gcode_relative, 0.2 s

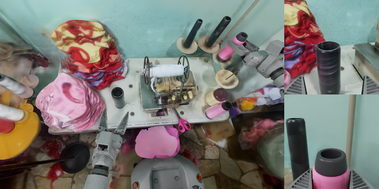R 851 -303 282, 94 20 -26, 21 -98 0, 62. L 549 323 146, 91 -20 -37, -21 -98 -1, 98. Camera 382 268 771, 37 -11 -92, -9 -99 8

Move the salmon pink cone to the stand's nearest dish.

T1 G91 G1 X-0.3 Y0.0 Z16.1 A0.0 B0.0 C0.0 S21.4
T2 G91 G1 X-16.9 Y-11.1 Z12.8 A1.6 B3.1 C-6.4 S99.8
